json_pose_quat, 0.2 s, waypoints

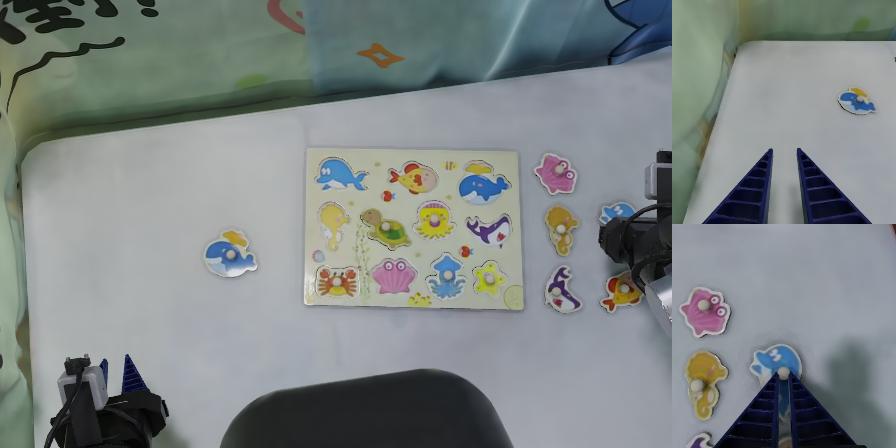R 341 -449 24, 52 -9 -85, -18 -98 -1, 11. L 249 235 110, 81 3 -59, 4 -100 0, 26. Camera 123 -13 1134, 24 -4 -97, -15 -99 0
{"right": {"position": [0.341, -0.449, 0.024], "rotation": [0.021, 0.958, -0.086, 0.272], "gripper": 0.011}, "left": {"position": [0.249, 0.235, 0.110], "rotation": [0.011, -0.890, -0.017, -0.455], "gripper": 0.026}}

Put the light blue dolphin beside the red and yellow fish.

{"right": {"position": [0.341, -0.448, 0.018], "rotation": [0.022, 0.958, -0.084, 0.272], "gripper": 0.000}, "left": {"position": [0.250, 0.235, 0.110]}}
